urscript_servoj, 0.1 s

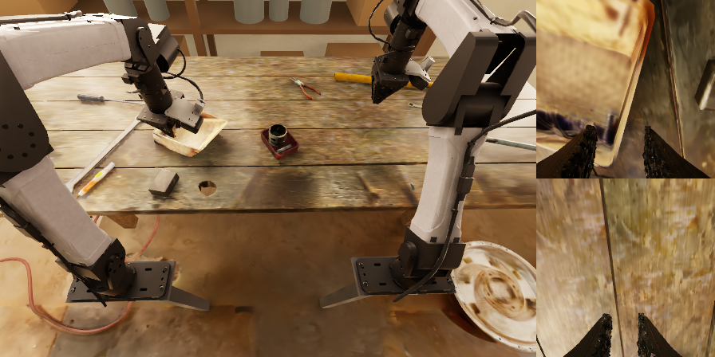R joints -2 132 132 -91 0 93, 440 -321 138, 0 0 -100, -100 10 0, 18. L joints -14 104 85 -65 -3 92, 352 234 112, 11 3 -99, -95 28 -9, 32. Camera -89 0 555, 54 -2 -84, -2 -100 1
servoj([-0.0358, 2.2983, 2.3123, -1.5813, 0.0043, 1.6313]) # right
rq_move(205) # right
servoj([-0.2438, 1.8222, 1.4889, -1.1390, -0.0569, 1.6067]) # left
rq_move(169) # left

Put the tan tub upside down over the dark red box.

servoj([-0.3366, 1.7383, 1.4090, -1.0072, -0.1505, 1.2694]) # left
rq_move(167) # left
